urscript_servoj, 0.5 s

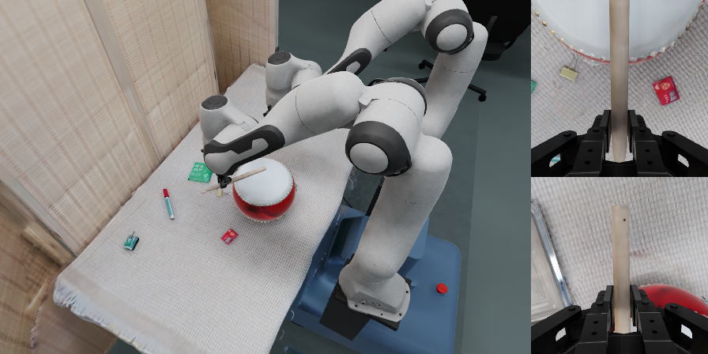R joints -7 3 29 -132 -4 133 83, 473 -60 194, -1 -3 -100, -97 22 0, 15. L joints -5 3 3 -130 2 135 76, 530 234 202, 2 3 -100, -82 58 0, 15. Camera 75 770 1092, 30 -55 -78, -88 -48 1
servoj([-0.1220, 0.0485, 0.5108, -2.3057, -0.0674, 2.3258, 1.4488]) # right
rq_move(211) # right
servoj([-0.0917, 0.0605, 0.0494, -2.2688, 0.0353, 2.3489, 1.3342]) # left
rq_move(211) # left

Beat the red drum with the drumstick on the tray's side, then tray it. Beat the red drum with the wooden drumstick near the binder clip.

servoj([-0.1362, 0.2497, 0.4458, -2.1115, -0.2120, 2.2982, 1.4059]) # right
rq_move(255) # right
servoj([-0.1182, 0.1046, 0.0277, -2.2035, 0.0195, 2.3140, 1.2250]) # left
rq_move(254) # left
